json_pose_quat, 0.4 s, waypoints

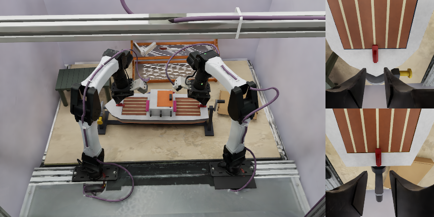R 269 -189 186, 1 12 -99, 100 -4 1, 40. L 291 200 185, -1 -12 -99, -100 6 0, 30. Camera -638 29 1172, 66 -2 -75, -4 -100 0
{"right": {"position": [0.269, -0.189, 0.186], "rotation": [0.040, -0.720, -0.691, -0.048], "gripper": 0.040}, "left": {"position": [0.291, 0.200, 0.185], "rotation": [0.046, 0.686, -0.725, 0.043], "gripper": 0.030}}

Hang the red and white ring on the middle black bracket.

{"right": {"position": [0.284, -0.181, 0.198], "rotation": [0.067, -0.866, -0.494, -0.041], "gripper": 0.082}, "left": {"rotation": [0.045, 0.685, -0.726, 0.043]}}
